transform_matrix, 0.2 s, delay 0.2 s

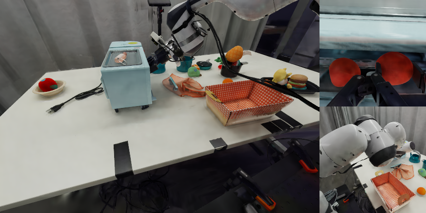R 770 229 112, 19 83 -52, 98 -21 3, 49. Camera 141 390 382, 73 -31 -61, -41 -91 -2
matrix: 0.081 0.978 0.192 0.770 0.515 -0.206 0.832 0.229 0.853 0.031 -0.521 0.112; gripper: 0.049

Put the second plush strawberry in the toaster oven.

matrix: 0.128 0.975 0.183 0.771 0.543 -0.224 0.809 0.233 0.830 -0.004 -0.558 0.084; gripper: 0.010
